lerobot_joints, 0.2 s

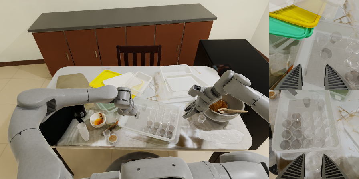R joints -62 -77 -18 -115 24 -55 67, 488 -295 128, 22 38 -90, 87 -49 1, 42. L joints -8 38 108 -111 -142 16 63, 550 33 88, 42 -8 -90, -18 -98 0, 60. Camera -112 41 914, 73 -5 -68, -9 -100 -3
{"right_j1.pos": -62.3, "right_j2.pos": -77.2, "right_j3.pos": -17.8, "right_j4.pos": -114.5, "right_j5.pos": 24.2, "right_j6.pos": -55.1, "right_j7.pos": 66.6, "right_grip.pos": 35, "left_j1.pos": -7.6, "left_j2.pos": 37.6, "left_j3.pos": 108.0, "left_j4.pos": -111.1, "left_j5.pos": -142.4, "left_j6.pos": 15.6, "left_j7.pos": 63.3, "left_grip.pos": 50}

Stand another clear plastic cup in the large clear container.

{"right_j1.pos": -62.3, "right_j2.pos": -77.2, "right_j3.pos": -17.8, "right_j4.pos": -114.5, "right_j5.pos": 24.2, "right_j6.pos": -55.1, "right_j7.pos": 66.6, "right_grip.pos": 34, "left_j1.pos": -15.9, "left_j2.pos": 38.7, "left_j3.pos": 117.8, "left_j4.pos": -118.6, "left_j5.pos": -147.0, "left_j6.pos": 2.9, "left_j7.pos": 63.5, "left_grip.pos": 52}
